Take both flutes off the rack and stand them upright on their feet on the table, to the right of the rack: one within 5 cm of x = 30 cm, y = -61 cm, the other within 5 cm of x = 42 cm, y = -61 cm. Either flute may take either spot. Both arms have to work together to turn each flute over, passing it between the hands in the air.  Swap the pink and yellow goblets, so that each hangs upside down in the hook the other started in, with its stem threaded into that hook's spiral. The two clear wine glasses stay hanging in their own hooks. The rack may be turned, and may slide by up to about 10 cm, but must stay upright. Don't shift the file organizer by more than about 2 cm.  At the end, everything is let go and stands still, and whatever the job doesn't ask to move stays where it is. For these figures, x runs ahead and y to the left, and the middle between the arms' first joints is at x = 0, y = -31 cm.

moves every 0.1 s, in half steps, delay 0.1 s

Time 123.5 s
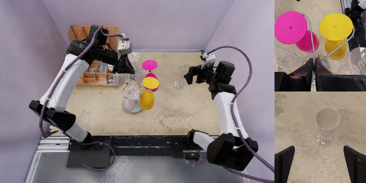C561 R582658371469544584594501534089 L499626347592540496495500400004

L497498504500462500497
L494498505500456500497
L495500504500452500497
L495500507499448498497
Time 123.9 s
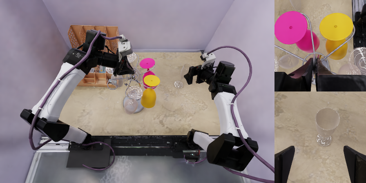C561 R582658371469544584594501534089 L498626347591540512513501401004

L494500512499446498497
L493500514499444498497
L493500517499444498497
L489500519501442497497
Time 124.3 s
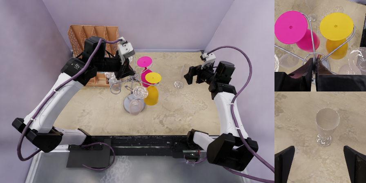C561 R582658371469544584594501534089 L499626347585541532535501406004

L487502519502440499497
L483502519502440499497
L481502520502440499497
L477502522504438498497
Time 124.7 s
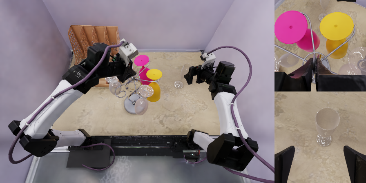C561 R582658371469544584594501534089 L500626347576542551555501417004

L475502523504436498497
L473502522504436498497
L470502521504436498497
L470502521503436501497
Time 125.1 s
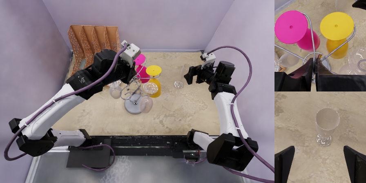C561 R582658371469544584594501534089 L501626347561542567574502432004

L470502521503434501497
L472502520503434501497
L469502519503434501497
L467502518501436502497
